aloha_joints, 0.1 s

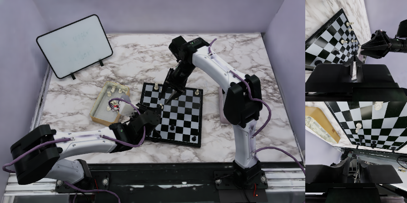R joints 29 122 111 -78 -29 52, 293 -18 144, -22 43 -87, -41 -85 -32, 29. L joints -64 78 36 6 -42 -95, 244 15 135, 87 -24 -43, 31 -43 85, 8. Camera -169 45 953, 48 -1 -88, -2 -100 1
[-1.122, 1.354, 0.633, 0.107, -0.741, -1.656, 0.09, 0.515, 2.122, 1.934, -1.354, -0.506, 0.912, 0.33]

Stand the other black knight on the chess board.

[-1.098, 1.441, 0.782, -0.135, -0.639, -1.743, 0.00, 0.467, 2.027, 1.830, -1.346, -0.359, 0.943, 0.32]
